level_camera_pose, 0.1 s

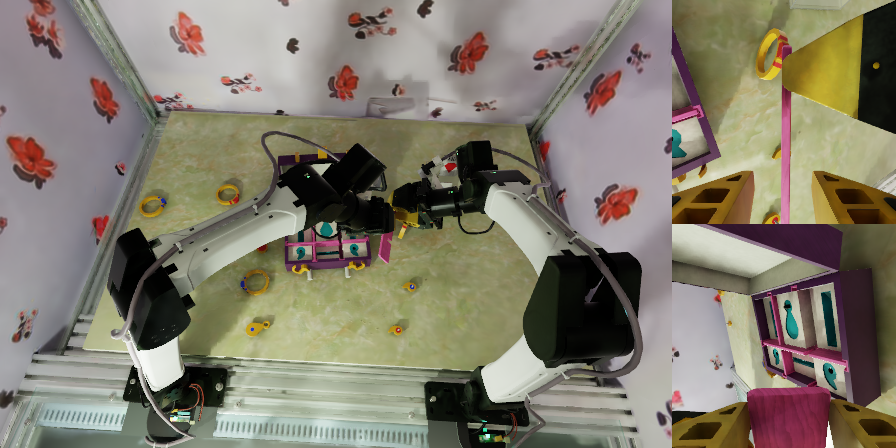R 134 637 372, -81 56 16, 55 83 -11, 37. L 95 613 322, 56 81 17, 83 -54 -17, 29. Camera 784, 1 88 47, 100 -1 0
R534659343419556516555583489037 L524653330556581517583446483029

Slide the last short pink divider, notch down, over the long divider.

R534659343419556516555583489032 L526656331556581518583446482030
